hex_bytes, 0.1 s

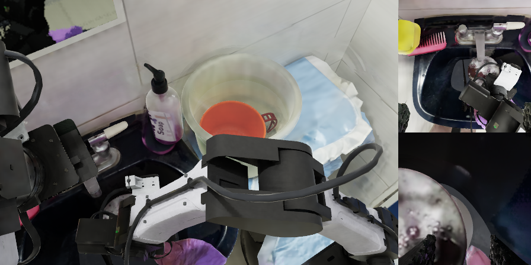R -99 779 238, -1 88 48, 99 -5 11, 46. L -196 404 173, -25 89 39, 86 2 51, 94. Camera 825, 0 87 50, 100 0 0

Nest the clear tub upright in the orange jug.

8018097FE80080080081B800800800800800800000
